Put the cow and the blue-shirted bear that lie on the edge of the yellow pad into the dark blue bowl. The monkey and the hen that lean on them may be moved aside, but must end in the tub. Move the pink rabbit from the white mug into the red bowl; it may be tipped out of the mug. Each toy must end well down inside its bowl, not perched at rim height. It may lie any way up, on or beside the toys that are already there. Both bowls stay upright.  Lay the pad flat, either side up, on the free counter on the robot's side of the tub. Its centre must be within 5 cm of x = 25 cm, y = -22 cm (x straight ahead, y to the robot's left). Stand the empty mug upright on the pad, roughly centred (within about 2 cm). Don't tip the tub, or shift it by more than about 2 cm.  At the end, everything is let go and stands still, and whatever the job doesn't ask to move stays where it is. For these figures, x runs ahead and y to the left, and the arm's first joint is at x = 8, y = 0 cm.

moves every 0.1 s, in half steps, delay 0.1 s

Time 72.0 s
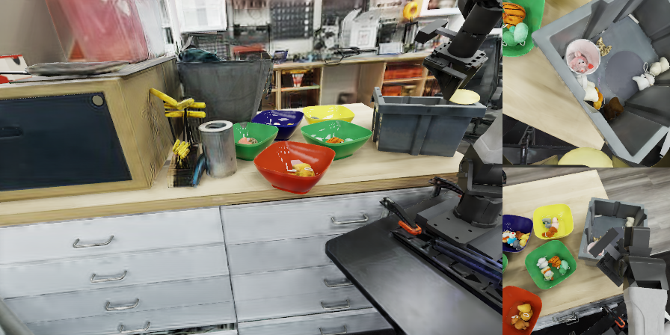C528 R629546412501591542581475553063

R475570459488458494500
R479578473491456495500
R484578480491460495500
R487582487492460496500
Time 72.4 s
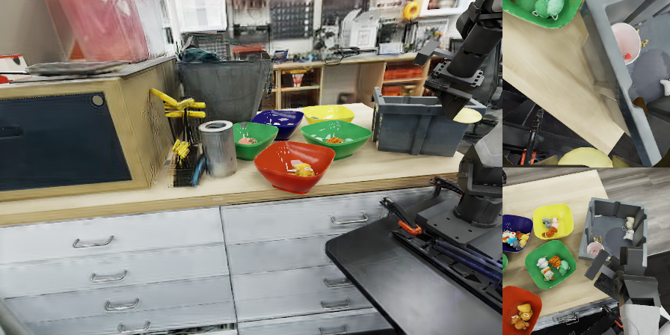C528 R626557404496593536569476568063

R492584499493460495500
R494588502496460495500
R497592512496460495500
R503592523496460495500
